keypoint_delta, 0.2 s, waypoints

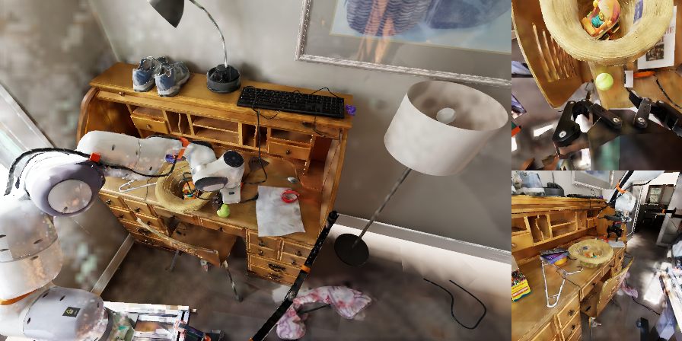R -133 896 609, -20 97 15, 55 -2 83, 84. Camera 1028, 0 75 66, 100 0 0

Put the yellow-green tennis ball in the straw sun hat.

R505512502500497503492499497
